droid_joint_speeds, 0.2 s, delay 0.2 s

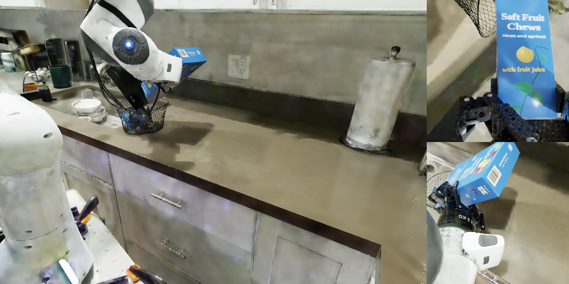R joints 5 -31 17 -160 120 145 -73, 443 232 236, 62 69 -38, -23 62 75, 57. Camera -23 -504 431, 62 64 -45, 72 -69 2

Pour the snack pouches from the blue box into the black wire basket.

[-0.09, 0.20, -0.41, -0.03, -0.45, -0.67, 0.22, 0.36]
